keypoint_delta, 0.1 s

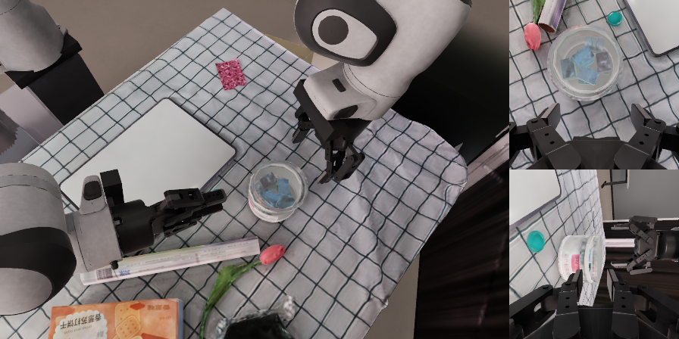R -70 532 201, 87 28 40, 26 -96 9, 30. L 98 533 286, -31 94 -13, -43 -1 90, 81. Camera 621, 0 90 44, 100 0 0

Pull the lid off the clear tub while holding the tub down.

R501502498502502496503493498 L508509501479493484495490482
